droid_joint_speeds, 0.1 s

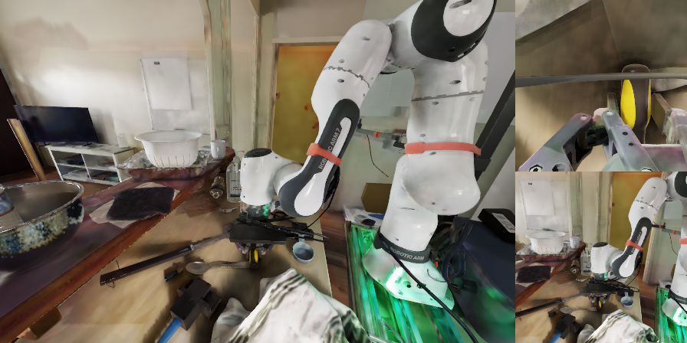R joints -5 9 25 -149 -11 157 98, 406 168 17, 0 1 -100, 93 37 0, 38. Camera 255 544 473, 35 -86 -38, -92 -39 4

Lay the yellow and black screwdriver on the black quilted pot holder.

[0.00, 0.01, -0.01, 0.00, -0.01, 0.00, 0.00, 0.56]
